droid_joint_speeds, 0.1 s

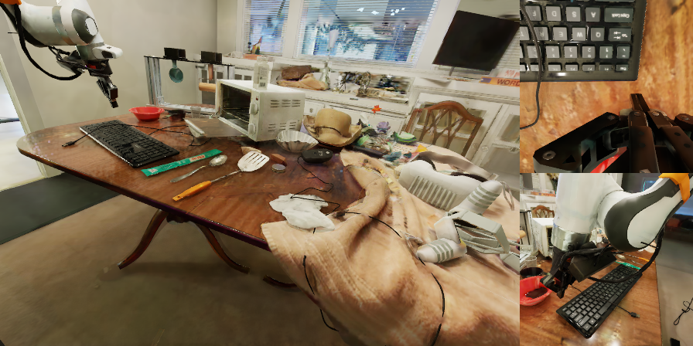R joints 17 41 11 -95 -21 147 53, 657 326 86, 21 4 -98, 19 98 8, 0. Camera 110 -599 294, 81 37 -45, 46 -88 9

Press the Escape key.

[0.05, 0.17, -0.06, 0.05, -0.05, 0.13, 0.05, 0.99]
